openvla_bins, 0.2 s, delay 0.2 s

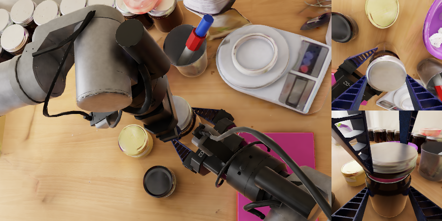R 36 29 740, -69 -46 56, 58 -81 6, 72. L 14 5 677, 29 27 92, -23 -91 34, 73. Camera 740, -28 -27 -92

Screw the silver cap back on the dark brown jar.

128 128 128 128 128 128 77 129 130 133 128 128 128 80
